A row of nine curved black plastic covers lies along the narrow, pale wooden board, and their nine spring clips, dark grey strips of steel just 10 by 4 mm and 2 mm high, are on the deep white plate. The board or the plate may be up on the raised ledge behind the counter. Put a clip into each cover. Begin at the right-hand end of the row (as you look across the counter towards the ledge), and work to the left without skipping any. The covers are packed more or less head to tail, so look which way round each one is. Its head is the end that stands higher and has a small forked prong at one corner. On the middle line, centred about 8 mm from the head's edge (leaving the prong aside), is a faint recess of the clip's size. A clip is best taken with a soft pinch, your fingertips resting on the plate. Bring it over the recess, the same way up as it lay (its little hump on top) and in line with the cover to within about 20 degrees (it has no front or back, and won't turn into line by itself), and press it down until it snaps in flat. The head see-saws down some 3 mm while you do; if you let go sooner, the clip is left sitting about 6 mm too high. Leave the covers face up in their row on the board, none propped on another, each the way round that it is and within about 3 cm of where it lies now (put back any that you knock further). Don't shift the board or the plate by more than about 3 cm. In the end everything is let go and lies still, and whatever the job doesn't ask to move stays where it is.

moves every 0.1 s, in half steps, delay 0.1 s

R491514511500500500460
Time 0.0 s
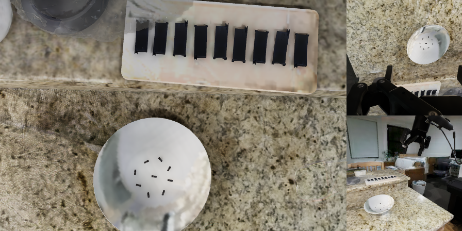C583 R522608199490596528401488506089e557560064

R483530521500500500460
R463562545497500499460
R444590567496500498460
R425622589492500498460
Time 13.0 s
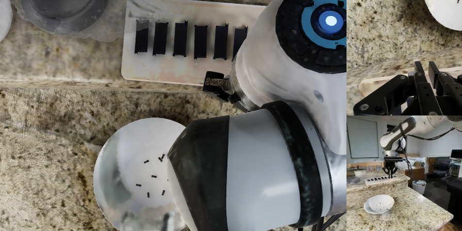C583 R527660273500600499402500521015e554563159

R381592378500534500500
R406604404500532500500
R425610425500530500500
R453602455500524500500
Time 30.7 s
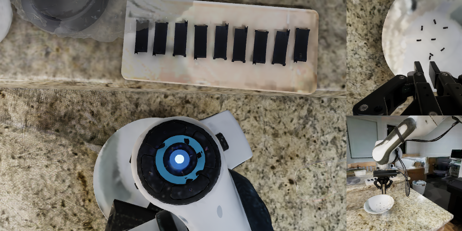C583 R501678246500600498404500529016e547558151

R485572438504512499500
R499554462503508498500
R507540478505506497500
R511530488505504497500
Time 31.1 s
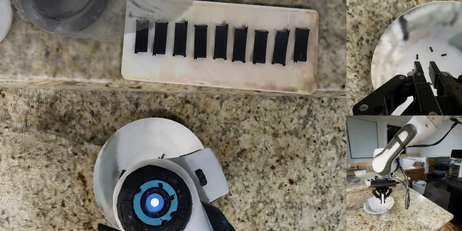C583 R496688238499600497406500534016e545559151

R510526490505502497500
R510524490
R512522492
R512522492
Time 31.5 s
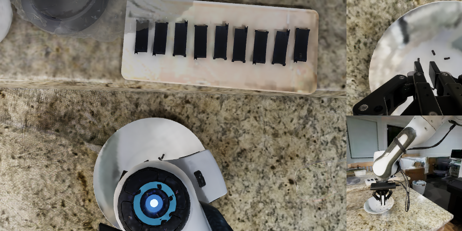C583 R496692237499600497406500534016e545560153

R512520492
R512518492505502497500
R512518492505502497500
R512516492505502497500
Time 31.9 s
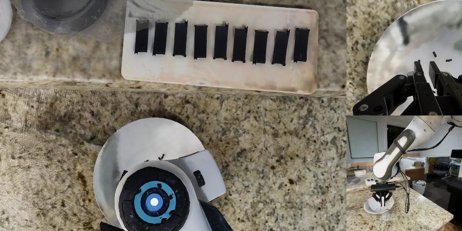C583 R496694237499600497406500534016e544561154

R513514491
R513510491
R513508491
R512506489
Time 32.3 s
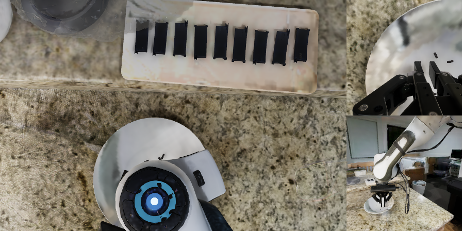C583 R496695238499600497406500535016e544561155

R510506490
R510504490
R509500492
R507494493
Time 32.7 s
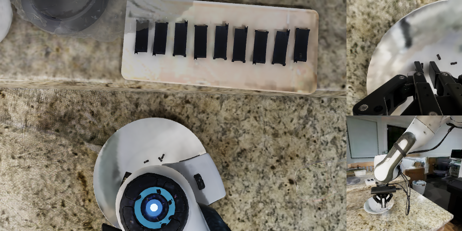C583 R497697237500600499406500535016e544561154

R505490497
R503490498
R502492499
hold
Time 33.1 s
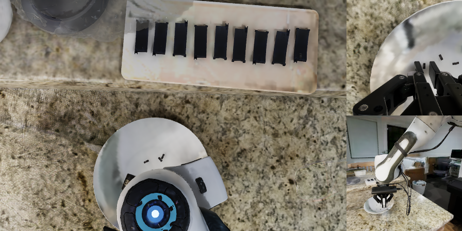C583 R497696237500600500406500535016e544561153

hold
hold
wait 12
R497508502
R495512503
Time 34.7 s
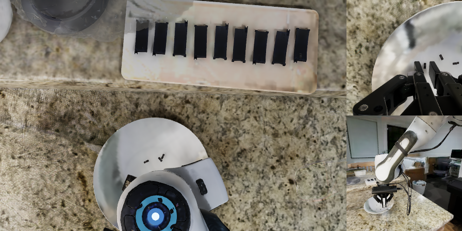C583 R497696236500600500406501535016e544560153

R492516506
R493518507
R494518509
R495518511
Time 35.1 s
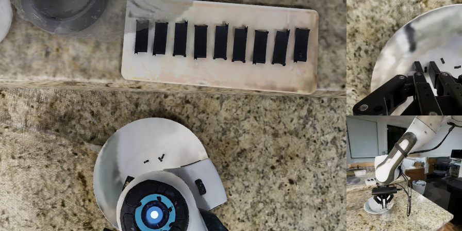C583 R497697236501600499406501535016e544561154

R496520508
R500500500
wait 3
R500500500500500500485
R500502500500500500485
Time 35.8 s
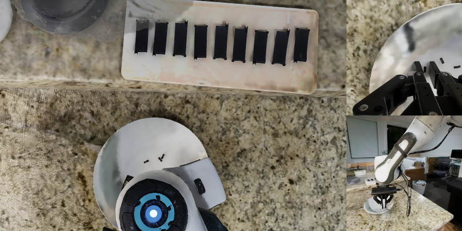C583 R497697236501600499406501535015e544561154

R500502500500500500487
hold
hold
hold
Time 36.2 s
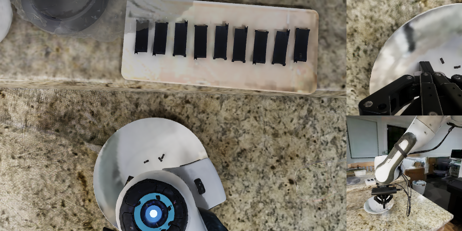C583 R497697236501600499406501535002e544561154

R501484502
R502468503
R512434518500498500498
R524400532500496500498
R545372559498492501498
R563356578498490501498
R578358601497486502498
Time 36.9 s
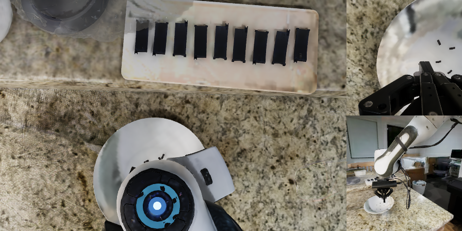C583 R501686241502600501406502534002e545559151

R589368616496484505498
R592384629494482506498
R591398639494482506498
R589418645493480507498
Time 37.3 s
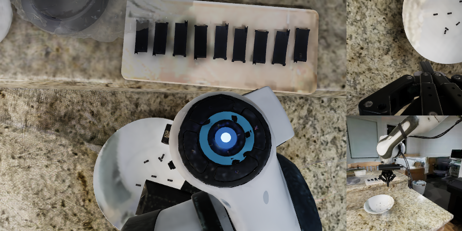C583 R516666258503600502404503528002e549558150

R584432653493480507498
R580452651493480507498
R577462649494482509498
R568478635494484509498
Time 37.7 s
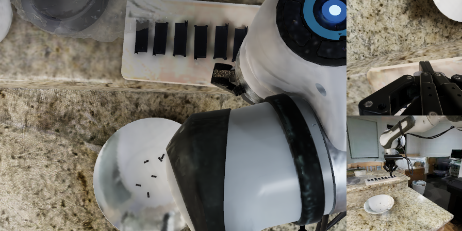C583 R531655278503600502402503521002e553565160

R562488627496484508498
R549504604494488506498
R538516588496490505498
R522522560498492504498
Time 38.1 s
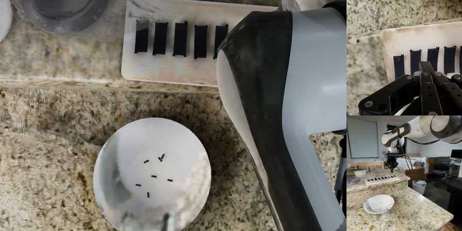C583 R540653292502600501401502516002e555576172

R513520540498494504498
R507514524499494503498
R505508514498494501498
R504504509
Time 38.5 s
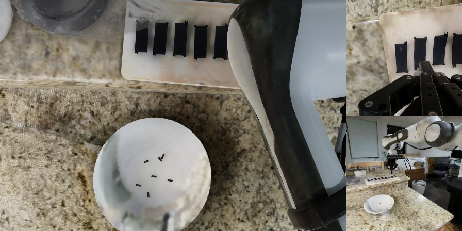C583 R543658298501600500401501515002e555585179

R504506507
R503506505
R503508505
R503506505
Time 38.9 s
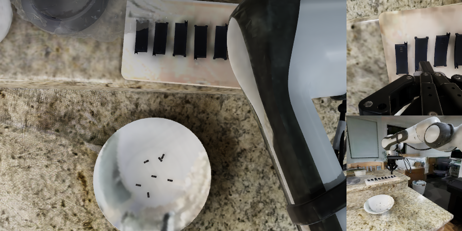C583 R543660299501600499401501515002e555586179

R502506506
R502506506
R503504508
R503502508
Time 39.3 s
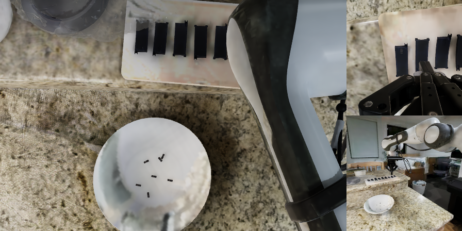C583 R543661298501600499401501515002e555586180

R503500508
R503498508
R503498508503494501498
R503498508503494501498
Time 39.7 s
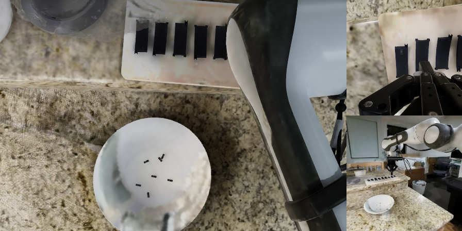C583 R543662298501600498401501515002e555587180

R503498508
R502498506
R502498506
R502500503
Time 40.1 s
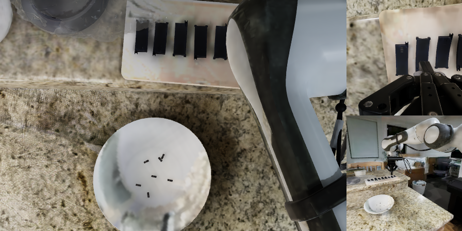C583 R543661299501600499401501513002e555587180

hold
hold
hold
hold
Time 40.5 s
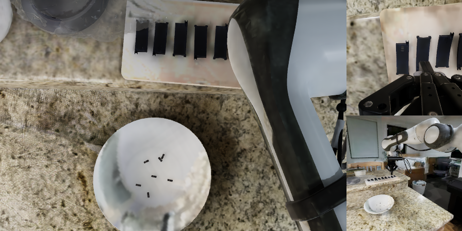C583 R543661299501600500401501513002e555587180

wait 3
R498504501
R498508501
R498508501
R498506501
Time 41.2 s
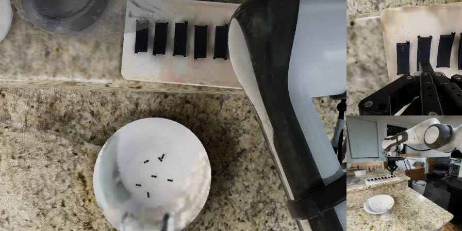C583 R543662299501600500401501513002e556587180

hold
hold
R499504498
R499508498
R499512498
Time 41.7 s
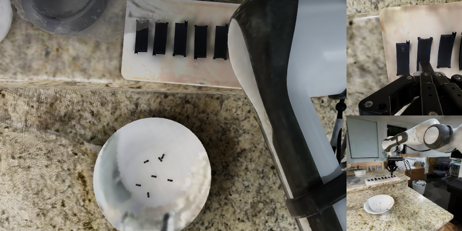C583 R543663300501600500401501513002e556587180

R499514498
R499514496
R499514496
R500514493
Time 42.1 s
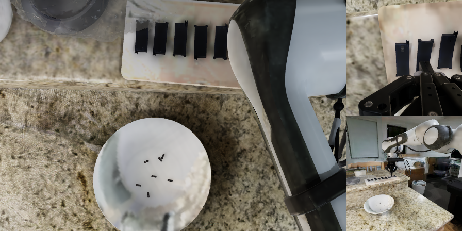C583 R543664300500600500401500513002e556588181

R500514493
R500514490
R501514487
R500514486
